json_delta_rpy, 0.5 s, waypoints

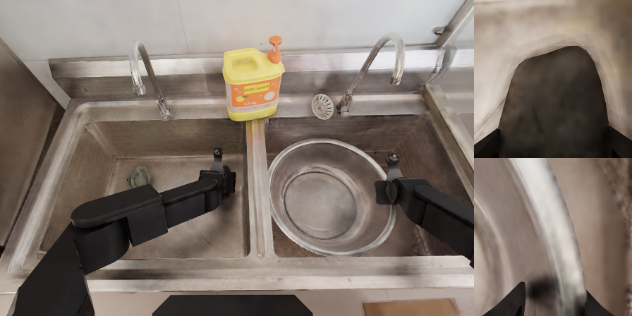R 448 -480 96, 33 -18 -93, -6 -98 17, 34. L 529 32 27, 45 -3 -89, -8 -100 0, 69. Camera 154 -41 836, 50 1 -87, -1 -100 -2

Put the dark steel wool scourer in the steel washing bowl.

{"right": {"position": {"x": 1.0, "y": 5.7, "z": 0.0}, "rotation": {"roll": 0.7, "pitch": -0.4, "yaw": 0.9}, "grip": 0.29}, "left": {"position": {"x": -5.2, "y": 0.6, "z": 45.9}, "rotation": {"roll": -0.7, "pitch": -1.4, "yaw": -1.3}, "grip": 0.66}}
